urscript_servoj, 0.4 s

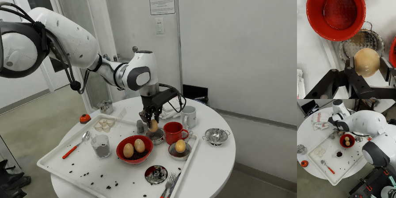R joints -7 58 0 -73 1 131 -86, 732 -91 107, 0 1 -100, -98 19 0, 42. Camera 154 -534 620, 70 54 -46, 55 -82 -13
servoj([-0.1251, 1.0170, -0.0046, -1.2700, 0.0142, 2.2885, -1.5067])
rq_move(130)

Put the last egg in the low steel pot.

servoj([-0.1138, 1.0205, -0.0150, -1.2648, 0.0183, 2.2846, -1.5056])
rq_move(250)
